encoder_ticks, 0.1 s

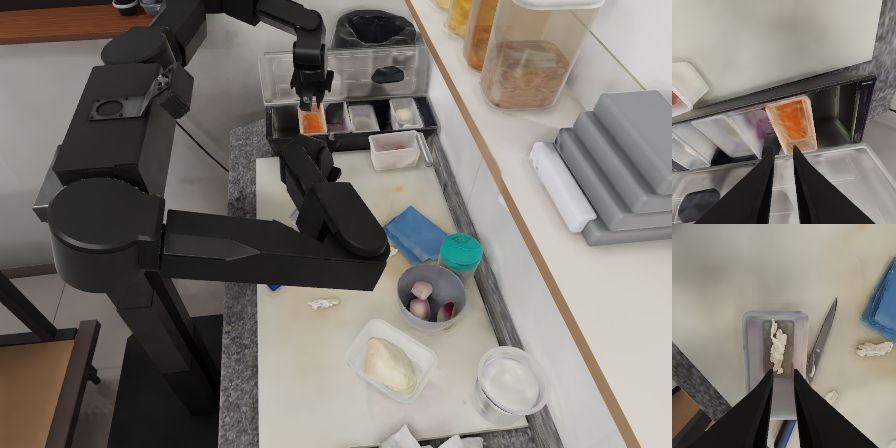R joints -71 -2 99 -104 -73 -52 71, 319 137 125, 14 20 -97, 82 -57 0, 20. L joints 96 -72 -108 101 47 -73 -56, 330 415 180, 4 17 -98, -96 27 0, 19. Camera 266 -625 922, 7 64 -77, 99 -12 0
1245,2030,3177,861,1221,1452,2857,20,3141,1223,821,3195,2584,1222,1410,19

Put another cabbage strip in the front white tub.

1243,2029,3171,859,1214,1459,2859,20,3141,1223,821,3195,2584,1222,1410,20
